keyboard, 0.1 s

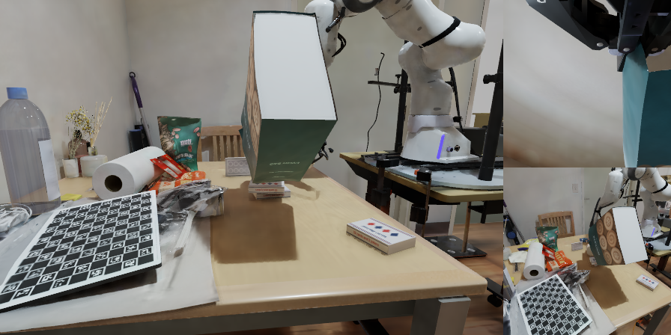R 34 -18 696, -43 -59 -69, 6 74 -67, 6. Camera 230, 0 21 98, 100 1 0

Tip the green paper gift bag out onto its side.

> r1 x6
